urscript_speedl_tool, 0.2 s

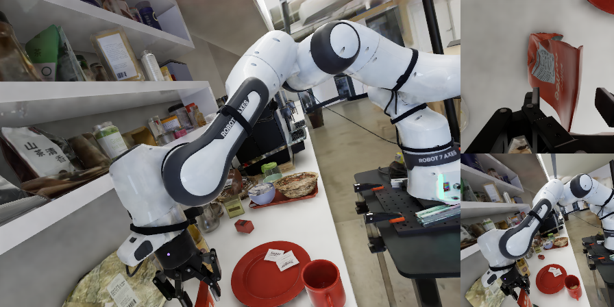R -201 348 391, 2 100 -1, 100 -2 3, 60. Camera 531, -8 19 98, 93 37 0

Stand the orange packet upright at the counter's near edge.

speedl(in_tool([0.001, 0.004, 0.002, 0.00, 0.00, 0.00]), a=5)
rq_move(82)
